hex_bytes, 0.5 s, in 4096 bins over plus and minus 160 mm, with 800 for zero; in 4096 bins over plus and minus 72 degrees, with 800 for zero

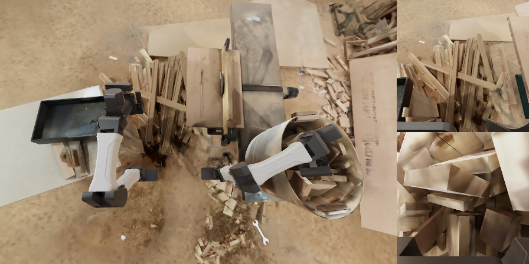R 559 658 56, 64 67 -37, -75 66 -10, 40. L -250 750 285, -1 68 73, 100 -1 2, 73. Camera 972, 9 97 21, 100 -9 0

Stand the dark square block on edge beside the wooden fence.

7F78048147FE80080772180080080080080080003E
